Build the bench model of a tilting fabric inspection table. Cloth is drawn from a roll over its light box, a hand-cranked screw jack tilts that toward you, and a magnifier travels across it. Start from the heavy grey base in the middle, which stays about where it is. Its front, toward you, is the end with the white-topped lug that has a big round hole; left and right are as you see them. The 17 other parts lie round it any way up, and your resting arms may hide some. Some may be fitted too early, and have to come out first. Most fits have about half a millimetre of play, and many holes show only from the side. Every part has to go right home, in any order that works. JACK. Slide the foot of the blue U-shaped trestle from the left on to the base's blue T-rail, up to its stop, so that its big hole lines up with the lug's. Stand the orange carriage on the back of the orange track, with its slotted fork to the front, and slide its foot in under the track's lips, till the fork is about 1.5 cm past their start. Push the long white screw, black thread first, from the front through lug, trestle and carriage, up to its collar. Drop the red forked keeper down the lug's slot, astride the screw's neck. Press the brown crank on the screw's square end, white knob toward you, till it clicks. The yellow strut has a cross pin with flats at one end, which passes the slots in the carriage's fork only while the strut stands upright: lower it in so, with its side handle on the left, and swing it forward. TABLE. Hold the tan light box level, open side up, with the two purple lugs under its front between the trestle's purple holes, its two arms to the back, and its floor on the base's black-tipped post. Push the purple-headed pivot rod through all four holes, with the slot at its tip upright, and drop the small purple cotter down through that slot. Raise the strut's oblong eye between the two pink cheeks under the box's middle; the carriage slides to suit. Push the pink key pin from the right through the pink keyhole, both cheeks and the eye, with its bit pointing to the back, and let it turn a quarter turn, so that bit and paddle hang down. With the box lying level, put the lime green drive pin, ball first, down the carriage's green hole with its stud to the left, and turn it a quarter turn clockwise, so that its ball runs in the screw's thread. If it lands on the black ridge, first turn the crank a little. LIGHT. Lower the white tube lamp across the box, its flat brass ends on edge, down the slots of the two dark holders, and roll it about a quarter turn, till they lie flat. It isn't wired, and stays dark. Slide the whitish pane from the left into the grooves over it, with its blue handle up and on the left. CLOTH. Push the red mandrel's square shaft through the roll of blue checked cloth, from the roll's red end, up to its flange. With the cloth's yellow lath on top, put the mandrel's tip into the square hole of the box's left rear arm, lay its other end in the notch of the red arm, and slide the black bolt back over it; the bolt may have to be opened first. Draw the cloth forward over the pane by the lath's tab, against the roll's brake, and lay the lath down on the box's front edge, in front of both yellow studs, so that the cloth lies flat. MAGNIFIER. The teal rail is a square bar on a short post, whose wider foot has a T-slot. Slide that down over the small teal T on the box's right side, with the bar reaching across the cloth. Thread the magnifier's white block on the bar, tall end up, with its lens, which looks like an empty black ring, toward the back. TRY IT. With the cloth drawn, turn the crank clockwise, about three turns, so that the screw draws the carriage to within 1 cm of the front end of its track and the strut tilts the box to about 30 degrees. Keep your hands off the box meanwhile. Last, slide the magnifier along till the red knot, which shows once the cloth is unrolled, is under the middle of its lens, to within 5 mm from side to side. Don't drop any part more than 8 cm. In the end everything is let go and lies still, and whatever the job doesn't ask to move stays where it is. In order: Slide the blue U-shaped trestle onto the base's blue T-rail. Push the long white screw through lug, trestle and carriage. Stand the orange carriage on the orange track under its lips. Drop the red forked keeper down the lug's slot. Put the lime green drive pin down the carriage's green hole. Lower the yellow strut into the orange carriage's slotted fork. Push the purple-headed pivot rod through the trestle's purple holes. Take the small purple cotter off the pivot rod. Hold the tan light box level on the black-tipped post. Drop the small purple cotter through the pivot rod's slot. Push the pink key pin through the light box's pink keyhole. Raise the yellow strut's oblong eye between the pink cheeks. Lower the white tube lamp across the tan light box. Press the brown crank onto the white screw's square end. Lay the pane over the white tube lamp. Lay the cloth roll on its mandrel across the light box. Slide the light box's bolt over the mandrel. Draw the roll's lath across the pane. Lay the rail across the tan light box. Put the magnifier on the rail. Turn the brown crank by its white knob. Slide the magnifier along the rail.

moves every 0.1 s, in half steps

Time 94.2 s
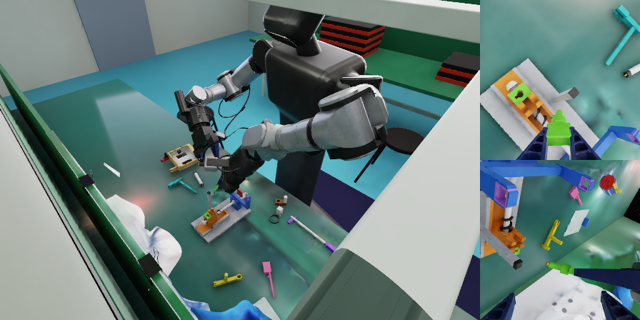C540 R474663433536557426561426473069e489631542 L479668410445582516496478597019e553568362

R487518501509526475500 L482518484496470481490
R490518501508526477500 L479514484496470481490
R492518502508526477500e523516505 L477514481495470482490e466528516
R493518503506526475500e523516505 L480518480496470481490e472544511
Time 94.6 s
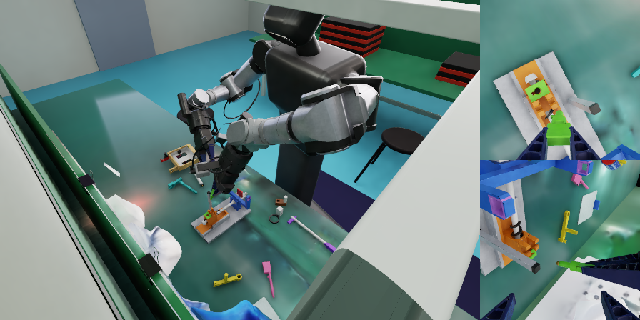C540 R472667433531555423540419458069e492634543 L475672407455589502471483594019e544570368

R492516502506526475500 L483520487498468480490
R491518504506526475500 L481518485496470481490
R492518502506526475500 L480516483496470481490
R492518502507526474500 L479514482497468482490e467538529
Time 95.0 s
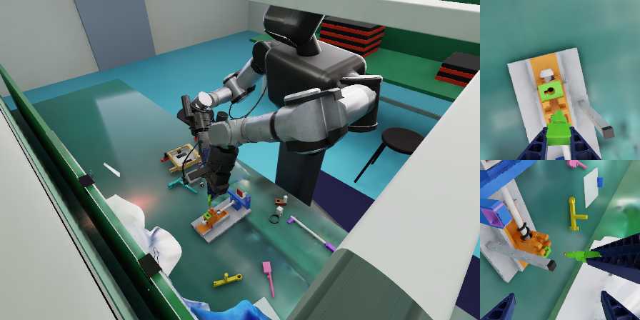C540 R470671433526554420514416448069e496635544 L472675404470595492448491585019e536575374

R493516500506524475500 L479514482497468482490e466544531
R494514501505518482500 L489526491500478486490
R497510501503510488500 L493526493497490493490
R497508501503508492500 L500526493499494494490
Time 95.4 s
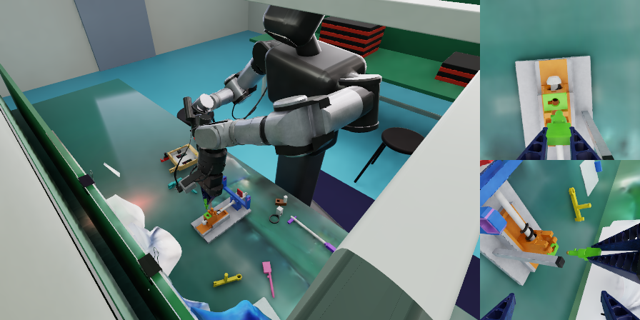C540 R469673433523553418498417445069e498636544 L469679403479597488437496578019e532581379

R497508501503506495500 L502522494499494494490
R500504500500504496500 L502518494498494496490
R500504500500504496500 L502516497
R499504502500506496500 L503516495499498497490
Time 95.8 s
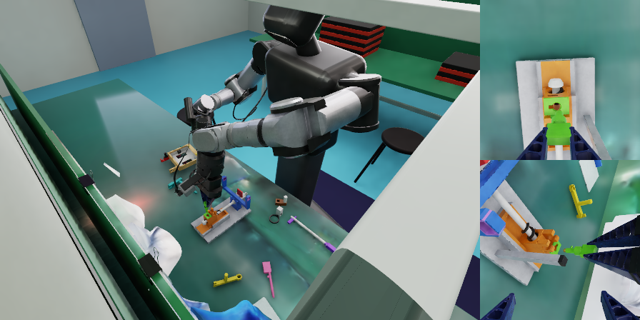C540 R469674433522553418493417444069e498637544 L469682402481597487435498576019e530583381

R498504503502504497500 L503516495500496496490e499520502
R499504502502504497500 L502516497
L501512498
L501506498
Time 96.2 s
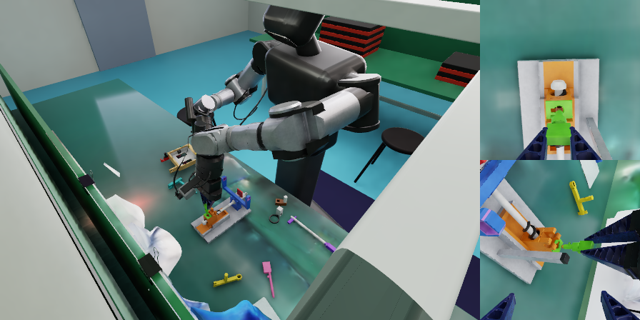C540 R469674433521553418490418444069e498637545 L469684402483598487434499575019e530586381

hold
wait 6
L501506503501498498490
L501512503
L502514501
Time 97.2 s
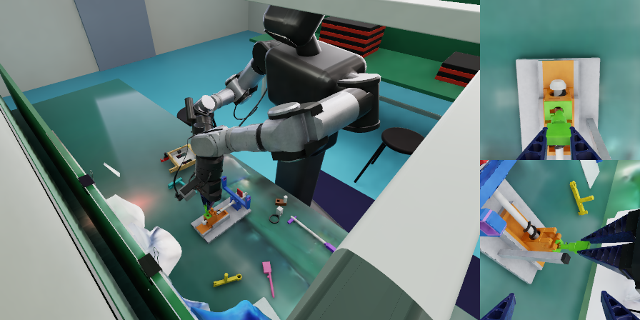C540 R469674433521553418490418444069e499637545 L469686402484598487433499574019e530587382

L501514498
L501510498
L501508498
L501510498
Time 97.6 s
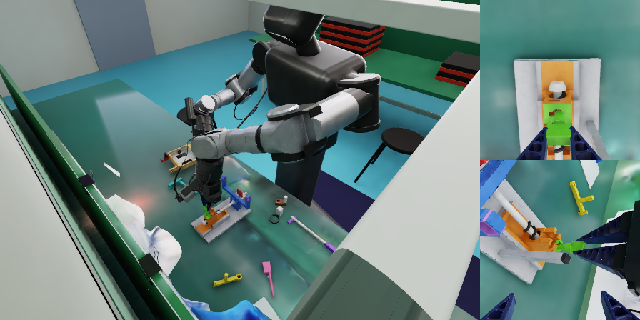C540 R469674433521553418490418444069e499637545 L469687402484598487433499574019e530588382

L501510498
L501510498
L501512498
L501510498
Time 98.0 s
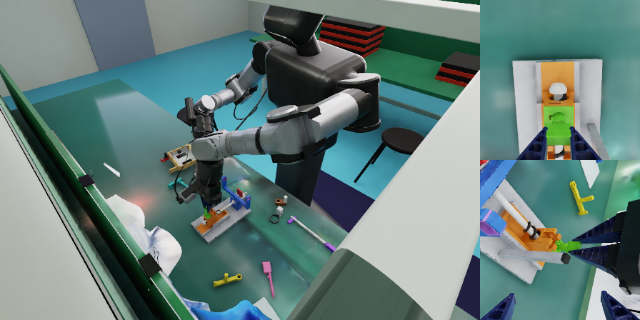C540 R469674433521553418490418444069e499637545 L469690402484598487433499574019e529589382

L501504498
hold
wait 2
L501504498498502499490
L500508500
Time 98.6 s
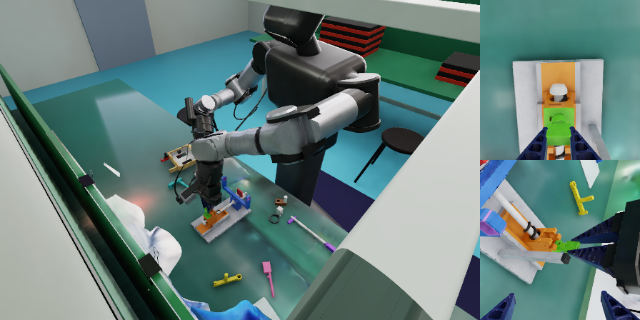C540 R469674433521553418490418444069e499637545 L469690402484598487433499575019e529590383

L500510500
L500510500498502499490
L500506500
hold
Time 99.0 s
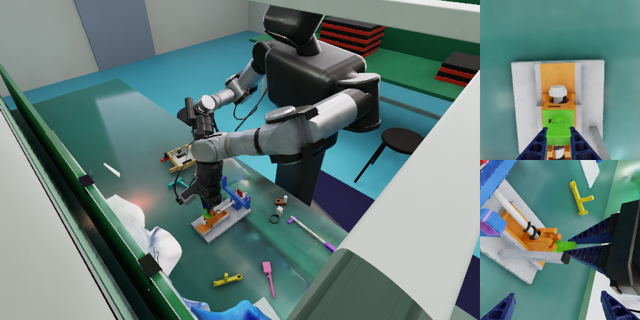C540 R469674433521553418490418444069e499637545 L469691402484598486434500575019e529590384

hold
hold
L500500500500516500490
L500500500500534500490
L500502500500538500490
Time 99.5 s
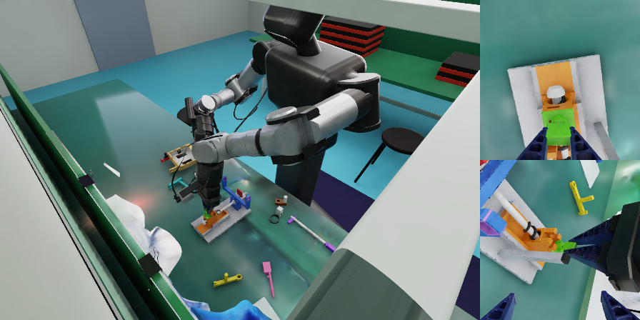C540 R469674433521553418490418444069e499637545 L469691402483598489447501585019e530590382

L500502500500536500490
L500500500502536501490
L502500501502536501490
L500502500502536501490
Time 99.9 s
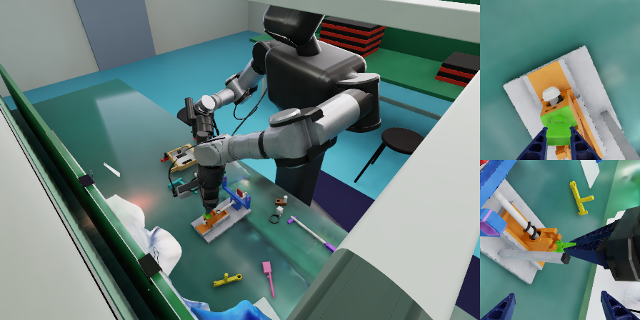C540 R469674433521553418490418444069e499637545 L469691402480598494474500596019e531590380

L500502500500536500490e511514486
L500502500500536500490e511516486
L502502501503536499490
L502500501503536499490
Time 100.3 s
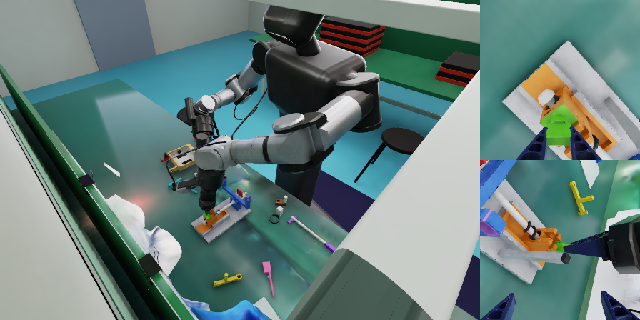C540 R469674433521554418490418444069e499637545 L469691402479598500499500600019e533592377

L500500500500536500490
L500502500500536500490
L500502500502534501490
L500500500502534501490
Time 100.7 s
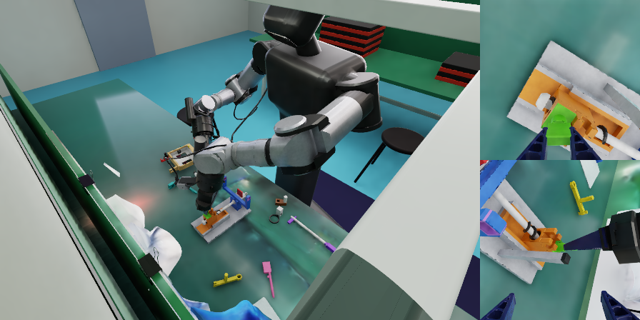C540 R469674433521554418490418444069e499637545 L469691402480598506531500595019e534593376

L502500501501536498490
L500502500501536498490
L500502500500536500490
L502500501502534501490
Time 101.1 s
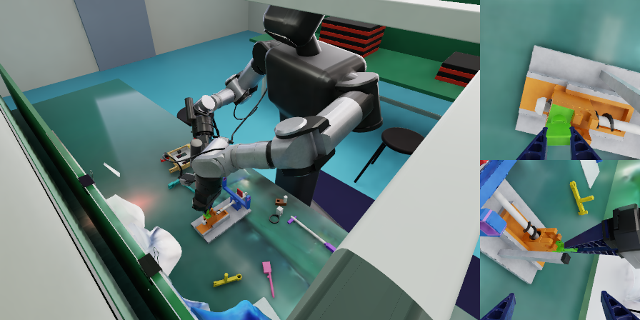C540 R469674433521554418490418444069e499637545 L469691403483598512556500583019e535594376

L502500501502534501490e506520499
L502502501501536498490e503520502
L502502501501536498490
L500500500500518500490
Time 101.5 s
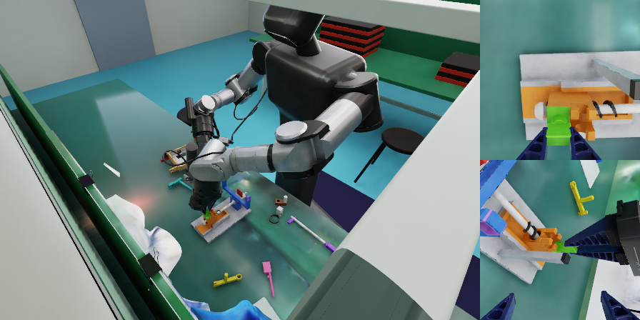C540 R469674433521554418490418444069e499637545 L469691403486598516575500566019e535597377

hold
hold
hold
L500502500500500500516
L500502500500500500516
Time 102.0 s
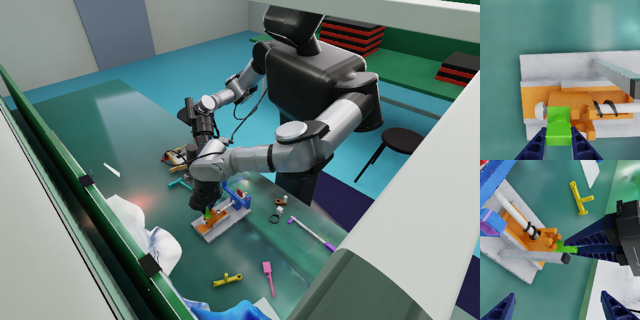C540 R469674433521554418490418444069e499637545 L469692403486598516576500565027e535597377

L500500500500500500513
hold
hold
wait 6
L502484497
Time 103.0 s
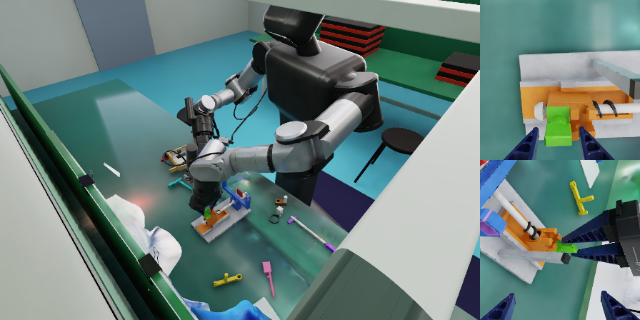C540 R469674433521554418490418444069e499637545 L469691402487598516576500565034e535596376

L506468494
L513466480502490504500
L520472468505480508500
L526490455502474511500
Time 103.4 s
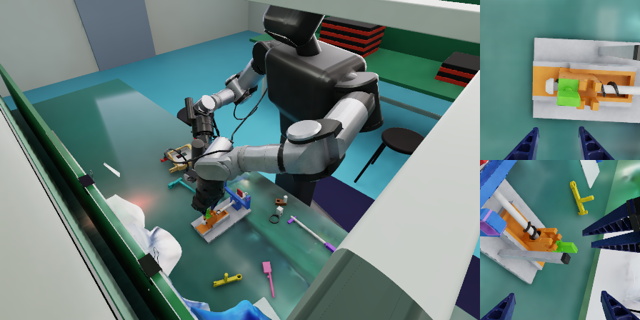C540 R469674433521554418490418444069e499637545 L472685396480597515568502573034e541592369

L530508457504470512500
L535516456505470510500
L533516455502470511500
L533514455502468511500
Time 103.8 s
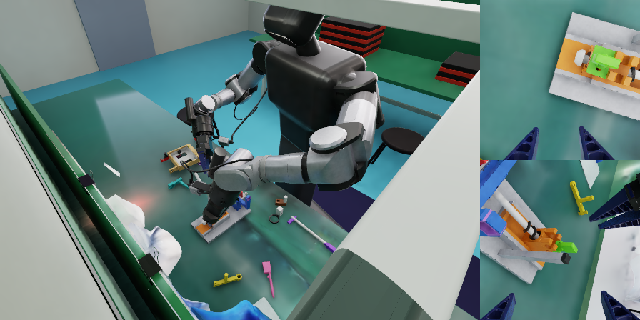C540 R469674433521554418490418444069e499637545 L477686386467594511548506588034e553591360

L535516456505470510500e563514469
L533516455504470512500e563518471
L531514458506468513500
L531512458507468511500
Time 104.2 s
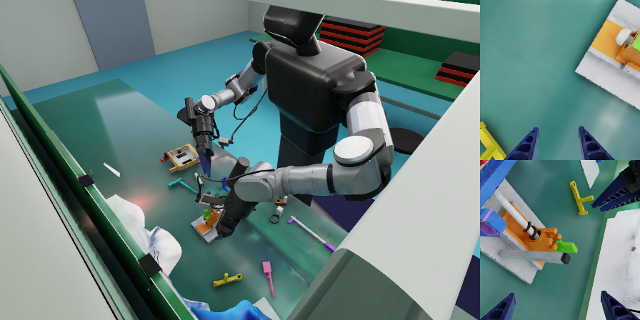C540 R469674433521554418490418444069e499637545 L483689375456590504524507597034e566592355

L532512454504468512500
L529512454504468512500
L531514458505470510500
L531512455504470512500
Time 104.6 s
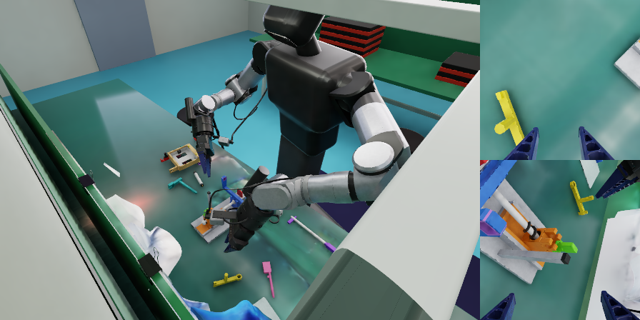C540 R469674433521554418490418444069e499637545 L487690366449586496503506600034e575594352

L531512455504468512500
L530512457505470510500
L525510464504474509500
L520510472502480508500e532520502
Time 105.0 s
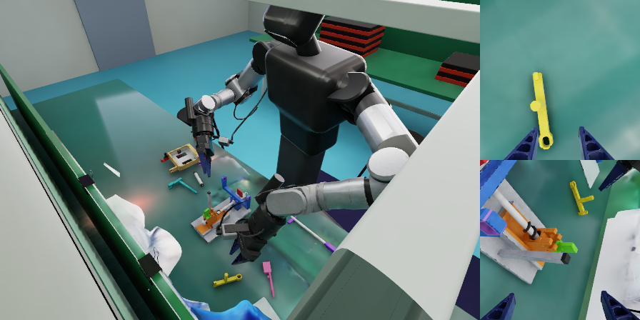C540 R469674433521554418490418444069e499637545 L493692355443581485479503598034e584597352

L509514482502488504500
L504518483503490502500
L499516487501492503500
L501514491501494503500
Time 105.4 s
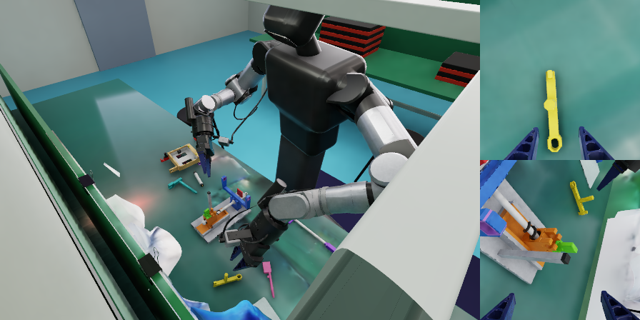C540 R469674433521554418490418444069e499637545 L493695352442580482472501596034e586600352

L500512493
L501510491502496501500
L500510493502494501500
L499512494
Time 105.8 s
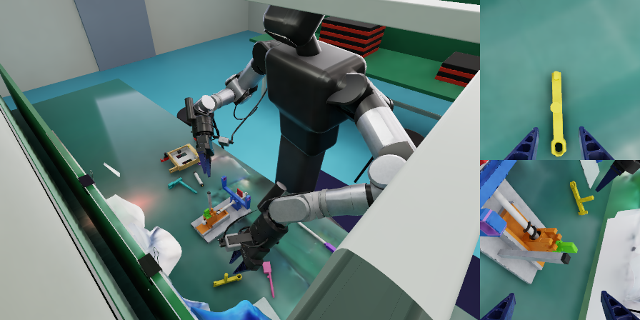C540 R469674433521554418490418444069e499637545 L493696350442579481469500595034e586602353

L499510494500496500500
L500506496
hold
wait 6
L492512497
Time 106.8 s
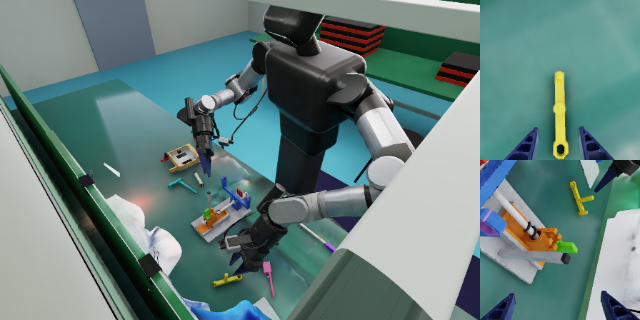C540 R469674433521554418490418444069e499637545 L493698349442579480467500595034e585603353

L484522495
L483524496
L490512496
L492510497
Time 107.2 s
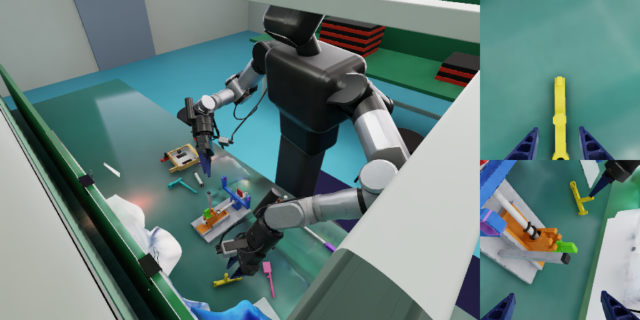C540 R469674433521554418490418444069e499637545 L490702349442579480467500594034e582606354

L489510498
L488510500
L489508498
L492508497
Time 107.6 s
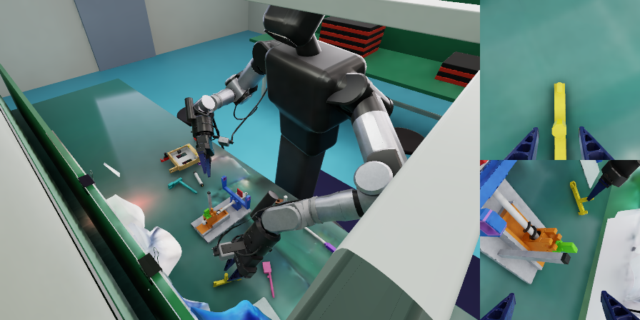C540 R469674433521554418490418444069e499637545 L488704348442579480467500594034e580608355

L494508498
L493508500
L493506500
L496502500500502500466
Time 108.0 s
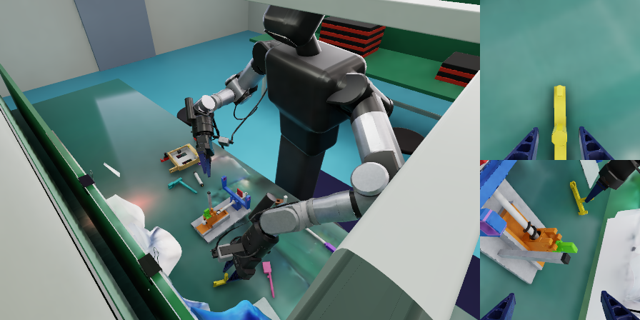C540 R469674433521554418490418444069e499637545 L487705348442579480467500595027e579609355

L497500501500502500466
L499500502500500500481
L499498502499500502491
L499498502500500500491
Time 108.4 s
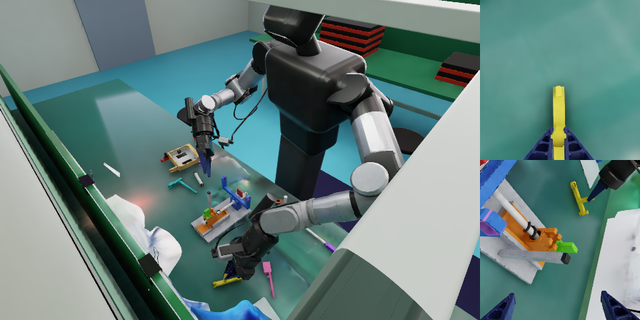C540 R469674433521554418490418444069e499637545 L487705348442579480467500595010e579609356

L501500503502500501491
hold
hold
hold
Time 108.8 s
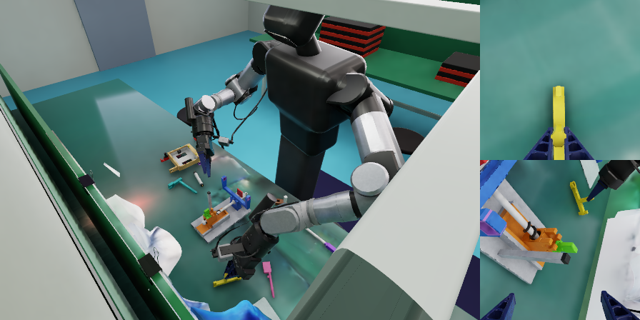C540 R469674433521554418490418444069e499637545 L487705348442579480468500595010e579608355

hold
L500478500
L500454500
L503452502514496500491
L512462508529494502491
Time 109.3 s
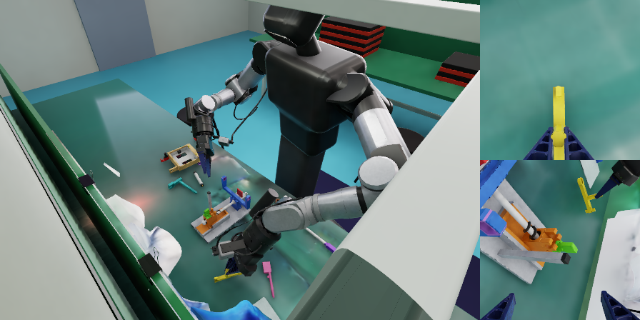C540 R469674433521554418490418444069e499637545 L489698349442580485465492593010e581602353

L519480500532492502491
L519492500532490499491
L516496501533488497491
L514496500533488497491
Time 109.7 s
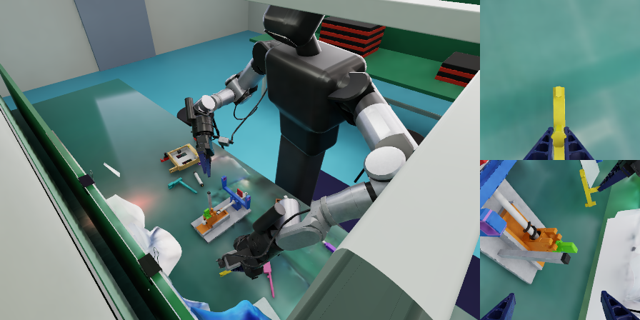C540 R469674433521554418490418444069e499637545 L493696351444583503459469586010e582596352

L512494500531488496491
L511494502532486494491
L509496508532486494491
L507498511533486493491
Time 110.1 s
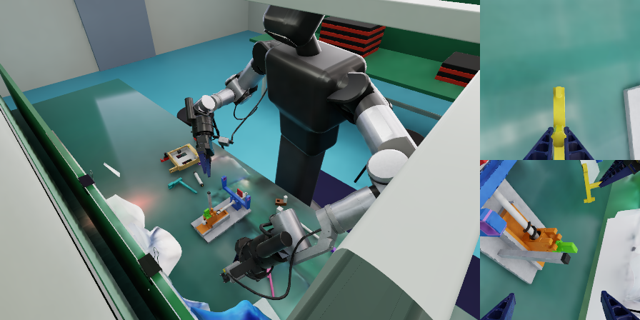C540 R469674433521554418490418444069e499637545 L495695353447583518450452572010e583598352

L505496515533484493491
L502494515531482492491
L500494522530484490491
L497494524530482490491
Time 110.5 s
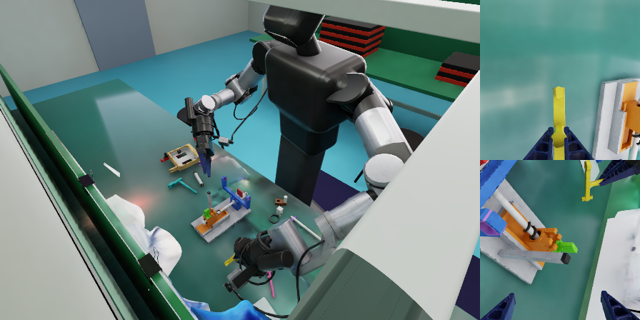C540 R469674433521554418490418444069e499637545 L495694357449580531438441552010e582602353

L494494527530480490491
L493494529528480489491
L491492532526480488491
L490490534526480488491
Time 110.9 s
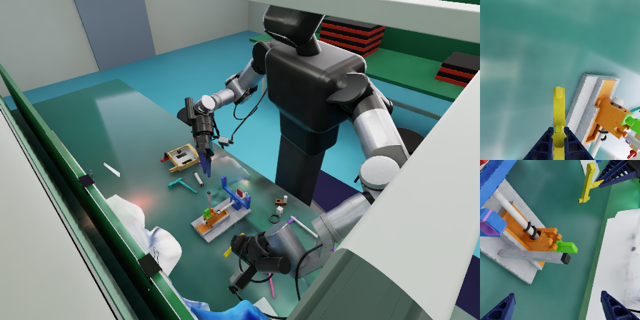C540 R469674433521554418490418444069e499637545 L494692364450577540427438528010e580604354

L491490537526480488491e497514505
L493494538526480488491e500514504
L492492542526480488491
L492492542526480486491
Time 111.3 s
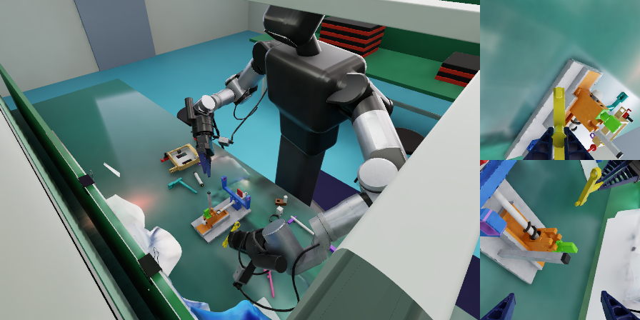C540 R469674433521554418490418444069e499637545 L492690372450573547418442503010e580605354

L493492541526480486491
L491492540525480487491
L491492540525480487491
L493492541526480486491
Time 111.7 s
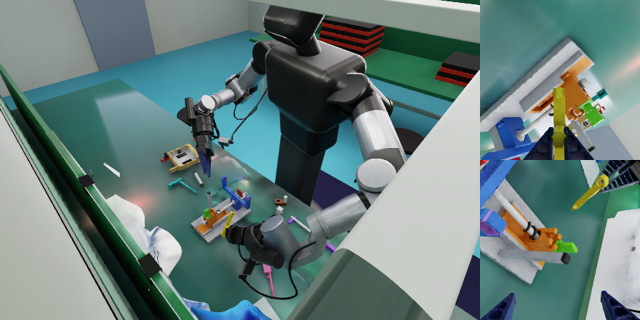C540 R469674433521554418490418444069e499637545 L490688379449569552414453479010e579606355

L493494538526480486491
L491492537527482487491
L489492536529482485491
L489492533529482485491
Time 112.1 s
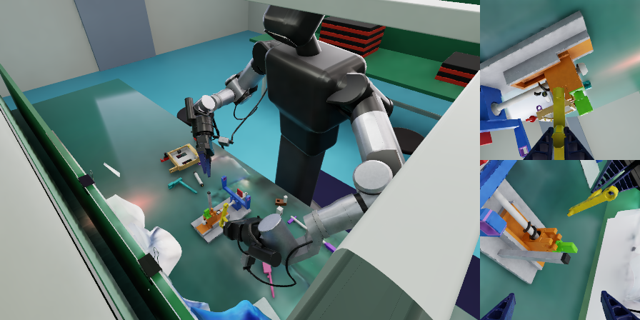C540 R469674433521554418490418444069e499637545 L488685387448562558415468458010e578608355

L485490531527482487491e496520507
L481488530529482485491
L476484530527482484491
L476484527524484484491
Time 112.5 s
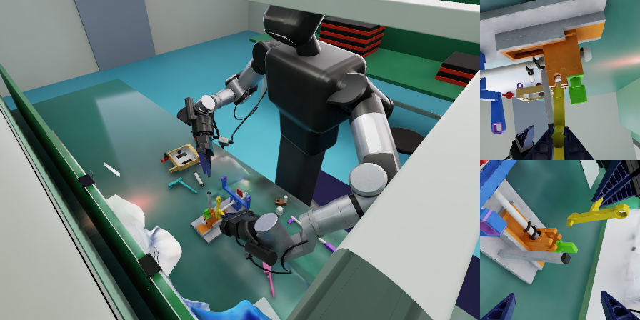C540 R469674433521554418490418444069e499637545 L484682393447556563419489442010e577610357

L483490520514492492491
L485502516507496497491
L486508515505496496491
L487508517505496496491
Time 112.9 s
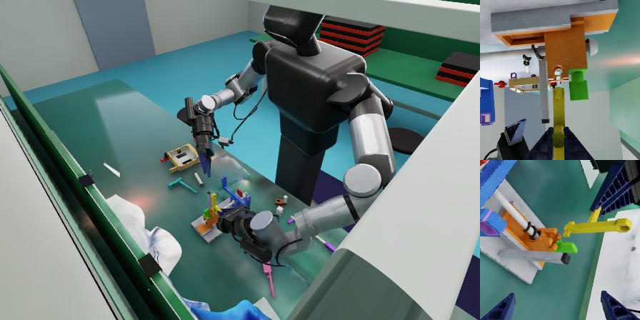C540 R469674433521554418490418444069e499637545 L481682397446554565421495438010e575612358

L488506511505496496491
L491504511
L492504509501498498491
L492504509502498497491
